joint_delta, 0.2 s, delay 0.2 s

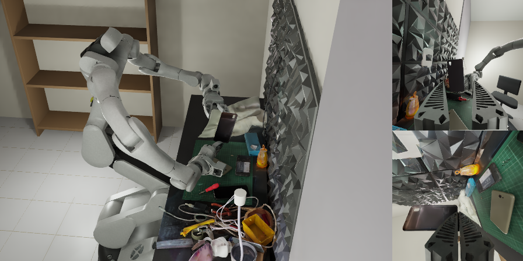R joints 20 -66 -141 -95 152 -30 46, 476 -61 154, 35 93 -13, -22 -6 -97, 0. L joints 73 53 12 -102 -56 4 -59, 457 51 231, 24 -97 0, -95 -24 18, 85. Camera 525 -1549 1244, -9 82 -56, 99 11 0

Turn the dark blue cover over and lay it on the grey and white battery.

R441537517527509489579499 L485442528527492481501501
